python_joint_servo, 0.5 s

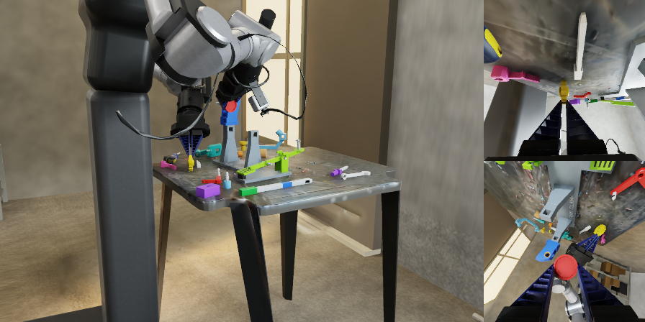R joints -10 -44 25 -128 -71 61 20, 252 -11 209, 14 74 -66, -91 -16 -38, 41. L joints -12 51 -42 -100 89 59 1, 164 100 50, -21 -63 -75, 95 -32 0, 10. Camera -218 -1180 325, 39 90 -22, 92 -40 0
right.servo_j([-0.168, -0.760, 0.435, -2.238, -1.239, 1.057, 0.347])
right.gripper.move(0.041)
left.servo_j([-0.215, 0.891, -0.737, -1.738, 1.550, 1.031, 0.026])
left.gripper.move(0.010)

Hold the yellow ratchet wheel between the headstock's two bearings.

right.servo_j([-0.272, -0.692, 0.466, -2.160, -1.222, 1.070, 0.372])
right.gripper.move(0.000)
left.servo_j([-0.214, 0.948, -0.717, -1.846, 1.552, 1.040, -0.050])
left.gripper.move(0.000)
